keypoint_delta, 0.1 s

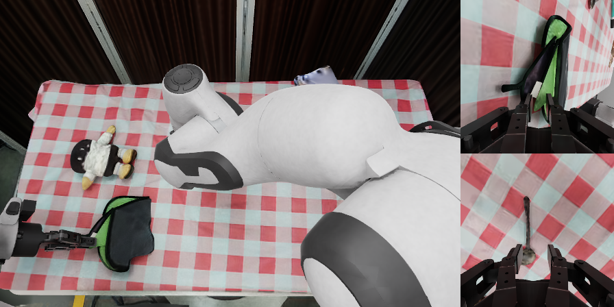R -91 810 344, -1 100 0, 52 0 -86, 34. L -367 853 124, 77 64 4, 63 -77 9, 18. Camera 895, -1 92 39, 100 1 0

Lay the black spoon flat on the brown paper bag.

R491513508502499501502500502 L504507498494505504517479509
